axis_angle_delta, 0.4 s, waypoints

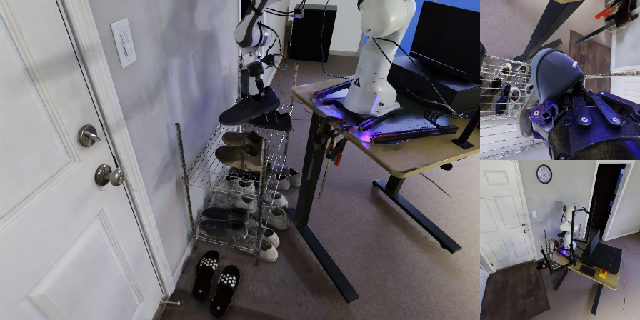R 265 -353 -30, -6 59 -81, 46 74 50, 5. Camera 827 752 570, -29 -73 -62, -93 37 0

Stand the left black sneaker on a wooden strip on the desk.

position: -2.8 6.5 13.2; rotation: 0.03 -0.05 1.00 20.8; gripper: 0.0
